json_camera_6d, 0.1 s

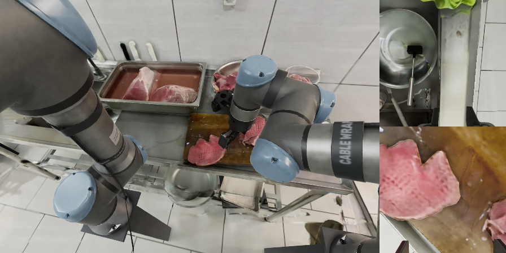R 160 49 624, 6 55 83, 77 -56 31, 87. L -585 -106 661, -2 58 82, -16 81 -57, 32. Camera 919, -10 -58 -81
{"right": {"position": [0.160, 0.049, 0.624], "rotation": [-0.632, -0.625, 0.459, 0.772, -0.556, 0.308], "gripper": 0.087}, "left": {"position": [-0.585, -0.106, 0.661], "rotation": [0.986, 0.144, -0.079, -0.163, 0.805, -0.570], "gripper": 0.032}}

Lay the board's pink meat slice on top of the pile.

{"right": {"position": [0.129, 0.111, 0.637], "rotation": [-0.710, -0.525, 0.470, 0.697, -0.619, 0.361], "gripper": 0.087}, "left": {"position": [-0.585, -0.106, 0.661], "rotation": [0.986, 0.145, -0.078, -0.163, 0.806, -0.570], "gripper": 0.032}}
